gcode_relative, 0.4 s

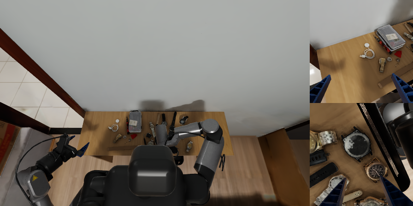R 243 -86 46, -1 -4 -100, -90 44 -1, 56. L 239 402 256, 74 -34 -58, -39 -92 4, 101. Camera 42 -38 1143, 45 0 -89, 0 -100 0

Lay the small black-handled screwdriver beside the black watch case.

T1 G91 G1 X26.3 Y67.3 Z-1.4 A-1.5 B1.0 C-30.2 S56.0
